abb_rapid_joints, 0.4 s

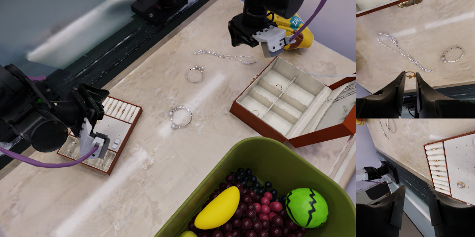R joints 5 73 40 -35 -46 22, 211 -154 125, 20 74 -64, -5 -64 -76, 39. L joints -12 107 88 -62 -1 6, 346 242 112, 14 -2 -99, -30 -95 -2, 19. Camera 543 -255 622, -30 34 -89, 75 66 0
T_ROB_R: MoveAbsJ [4.8,73.0,40.4,-34.8,-46.0,22.5], vmax, fine, tool0;
T_ROB_R: g_MoveTo 38.6;
T_ROB_L: MoveAbsJ [-11.8,107.1,87.6,-61.8,-0.6,6.2], vmax, fine, tool0;
T_ROB_L: g_MoveTo 19.4;

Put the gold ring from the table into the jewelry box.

T_ROB_R: g_MoveTo 39.5;
T_ROB_L: MoveAbsJ [-7.6,113.8,100.3,-60.7,-0.2,3.6], vmax, fine, tool0;
T_ROB_L: g_MoveTo 14.6;
